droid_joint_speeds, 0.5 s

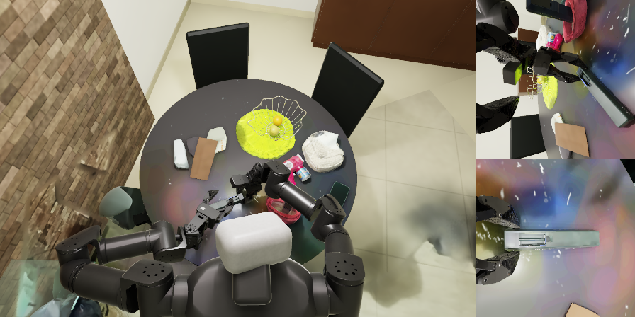R joints -49 -15 69 -63 10 15 66, 445 16 15, -14 40 -91, 94 34 0, 43. L joints -45 72 -86 -142 -114 -8 -45, 382 79 229, 75 -44 -50, 51 86 1, 61. Camera -19 25 1364, 45 0 -89, -1 -100 0

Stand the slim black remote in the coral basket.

[-0.01, -0.05, -0.01, -0.13, 0.02, 0.08, 0.05, 1.00, 0.00, 0.00, 0.00, 0.00, 0.00, 0.00, 0.00, 0.33]
